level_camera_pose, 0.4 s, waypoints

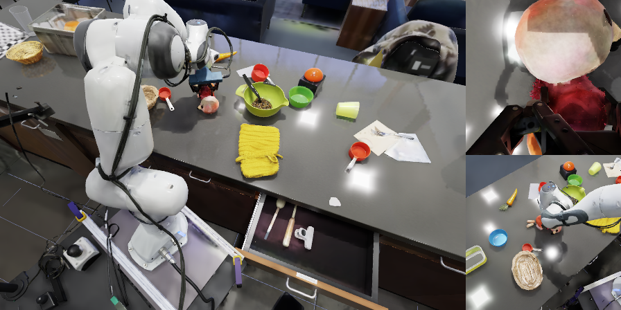R -131 754 846, 0 100 0, -99 0 -14, 55. Camera 796, 0 83 55, 100 0 0
R467689461500600500401500486055

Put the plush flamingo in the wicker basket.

R467673461500600500401500486015
